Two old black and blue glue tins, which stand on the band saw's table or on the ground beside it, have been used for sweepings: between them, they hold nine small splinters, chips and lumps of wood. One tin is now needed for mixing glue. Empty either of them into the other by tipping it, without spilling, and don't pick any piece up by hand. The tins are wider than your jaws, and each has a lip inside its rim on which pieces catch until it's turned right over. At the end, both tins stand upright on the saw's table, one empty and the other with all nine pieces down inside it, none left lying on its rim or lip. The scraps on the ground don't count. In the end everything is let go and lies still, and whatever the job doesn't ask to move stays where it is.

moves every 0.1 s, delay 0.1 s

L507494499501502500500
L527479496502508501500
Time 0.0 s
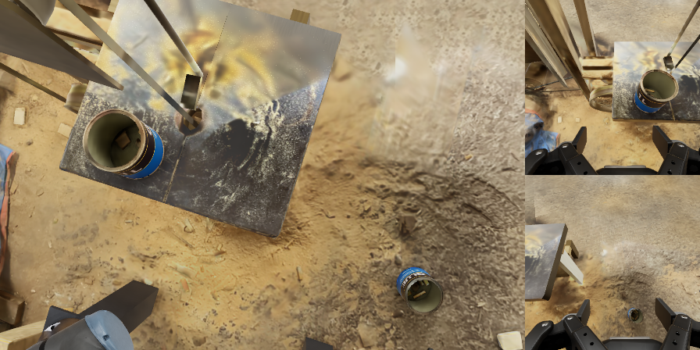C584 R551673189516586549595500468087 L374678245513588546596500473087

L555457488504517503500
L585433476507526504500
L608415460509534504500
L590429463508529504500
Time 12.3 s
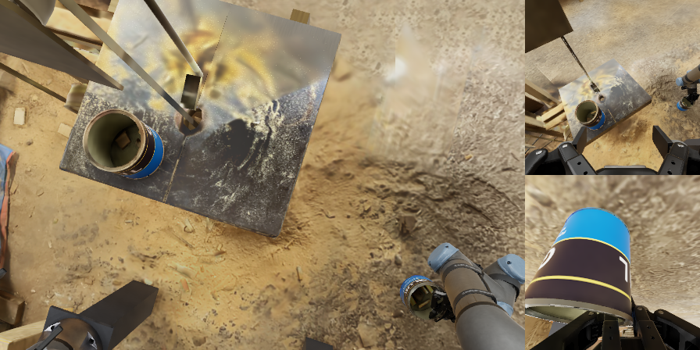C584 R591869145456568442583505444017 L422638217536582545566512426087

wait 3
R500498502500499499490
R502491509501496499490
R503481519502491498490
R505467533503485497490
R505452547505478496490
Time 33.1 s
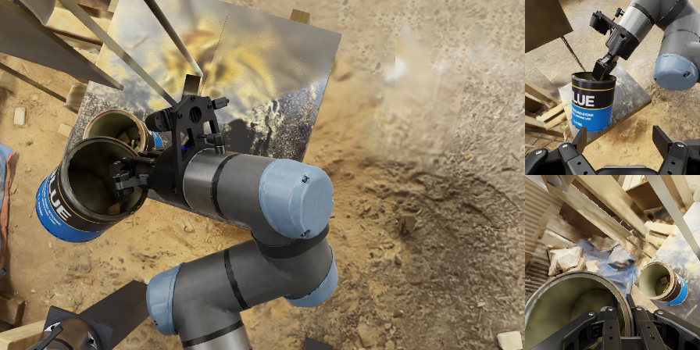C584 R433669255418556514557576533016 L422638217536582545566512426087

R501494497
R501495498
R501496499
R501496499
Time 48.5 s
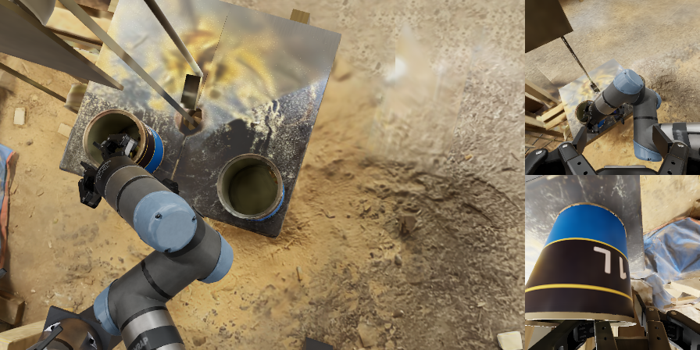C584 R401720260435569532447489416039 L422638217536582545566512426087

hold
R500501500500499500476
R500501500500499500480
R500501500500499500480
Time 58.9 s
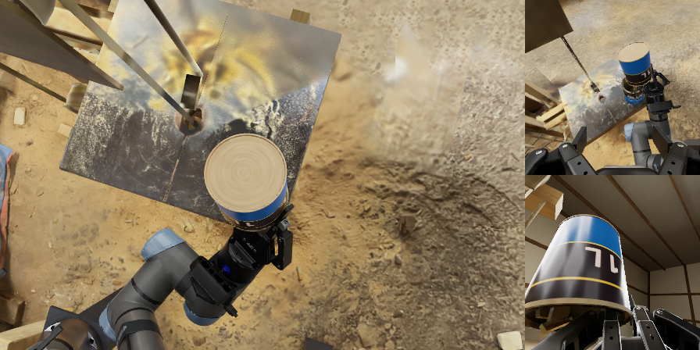C584 R492689240553445564570486430016 L422638217536582545566512426087

R496511492516506519490
R496509491516506517490
R495507490516506515490
R494506490515505512490
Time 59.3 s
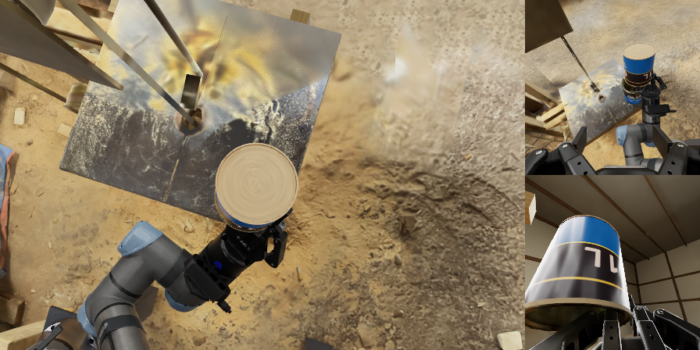C584 R491692238564446554567506426016 L422638217536582545566512426087

R494505491513505510490
R495503491513504507490
R495502491512503505490
R496501492512502503490
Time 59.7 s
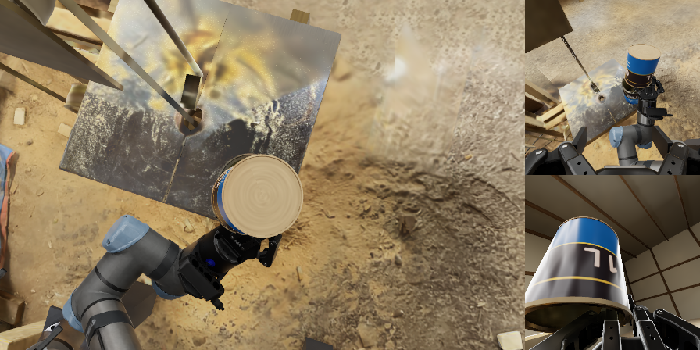C584 R490693236571446545563521425015 L422638217536582545566512426087

R496501492511502502490
R497500493510502501490
R498500494509502500490
R499500495507502500490
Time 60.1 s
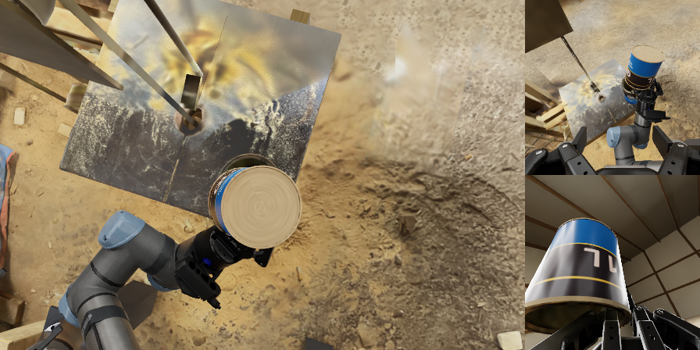C584 R489693234573444539562529427015 L422638217536582545566512426087

R499500496507501499490
R499500496506501499490
R499499496506501498490
R498499496506501498490
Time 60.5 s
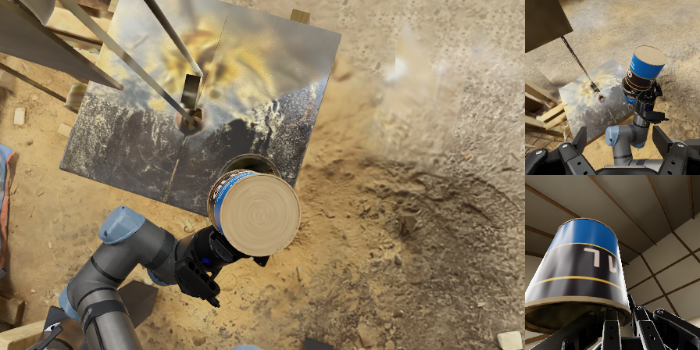C584 R489693233573441535561533428015 L422638217536582545566512426087

R498499496506501498490
R498499496506501498490
R498499496506501498490
R499499496506501498490
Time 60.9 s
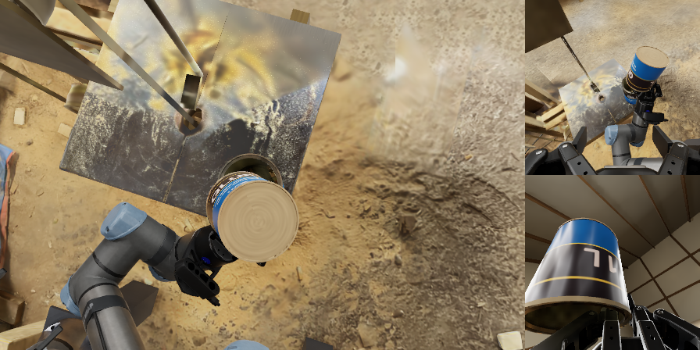C584 R488693232572439532561536429015 L422638217536582545566512426087

R499499495506501498490
R499499495506501497490
R499499496505500498490
R499500498504500498490
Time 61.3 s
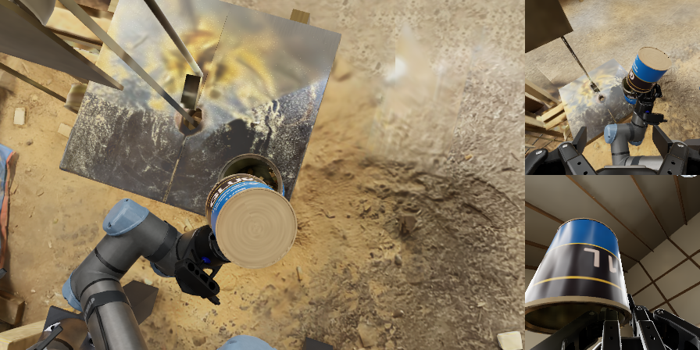C584 R488693231572436528561538431015 L422638217536582545566512426087

hold
hold
hold
hold
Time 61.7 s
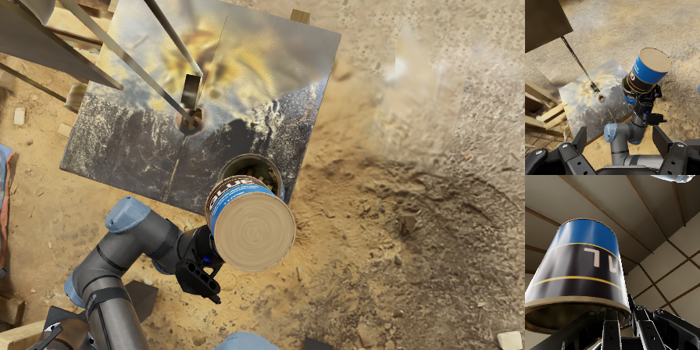C584 R488693230571435527562540432015 L422638217536582545566512426087

hold
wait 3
R502494499495499494490
R504488498491499488490
R504488498491498487490
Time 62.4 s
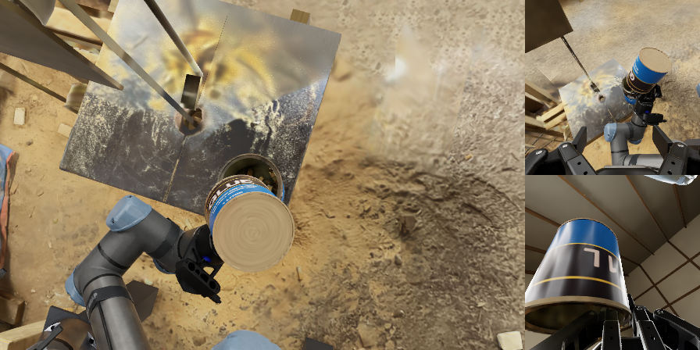C584 R488693230570434527563538432015 L422638217536582545566512426087

R505483498488498483490
R504481499486497480490
R501479501483496478490
R499477502481496476490
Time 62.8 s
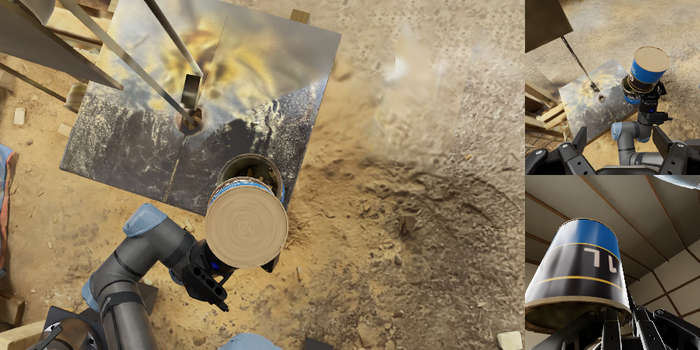C584 R489689230560428536568522430015 L422638217536582545566512426087

R496477504480495475490
R493478506479495475490
R490480508479494475490
R487481509478494475490
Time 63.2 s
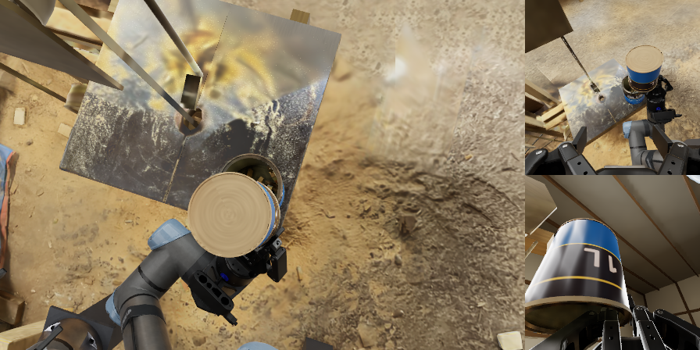C584 R488684231543425550572495431015 L422638217536582545566512426087

R490486507483495481490
R488488508484495482490
R487489508484495482490
R488491507487495485490
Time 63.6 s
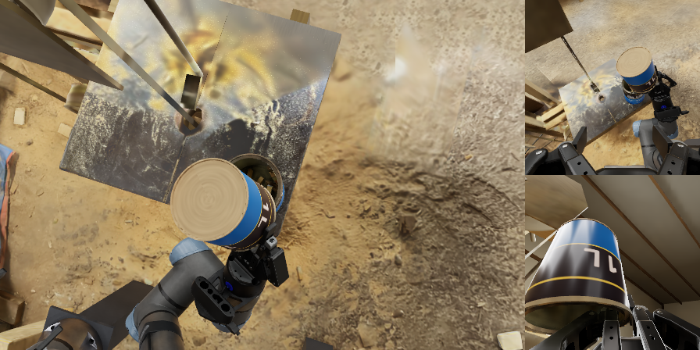C584 R485680233527428564572471437015 L422638217536582545566512426087

R486491508486495484490
R485492508485494484490
R486493507487494486490
R484494508486494485490
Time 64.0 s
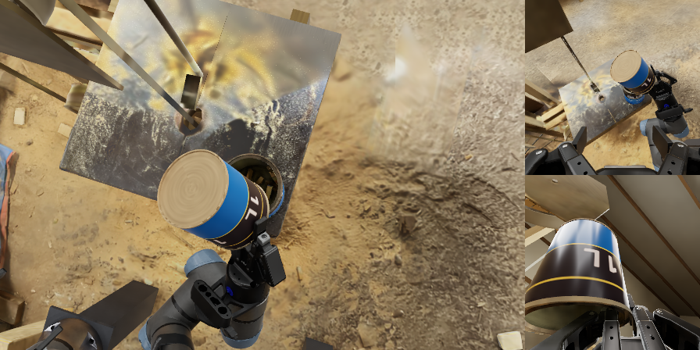C584 R481678236515434574570454445015 L422638217536582545566512426087

R483495508485493484490
R484496508487494486490
R483497508486493485490
R482497509486492484490
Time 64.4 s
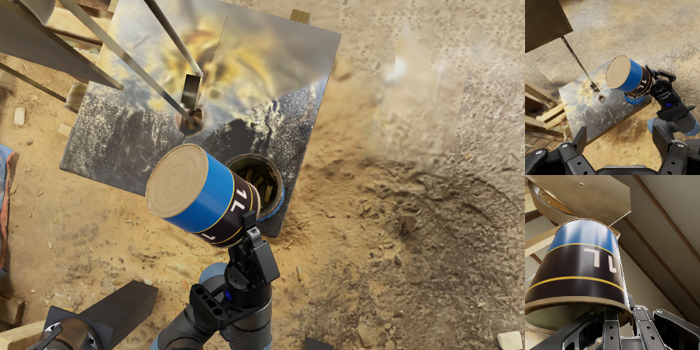C584 R477677238503443582565439455015 L422638217536582545566512426087

R482498508487492485490
R481499508487492485490
R480500508487491484490
R481501507487492485490
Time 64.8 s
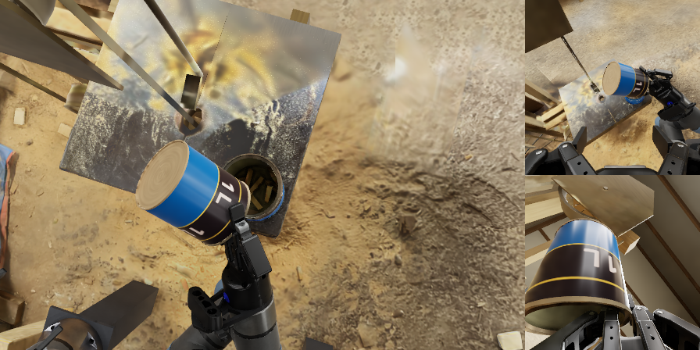C584 R472677241491453588559426467015 L422638217536582545566512426087

R480501507487491485490
R480502507487491484490
R481503507488491485490
R480504507488490484490
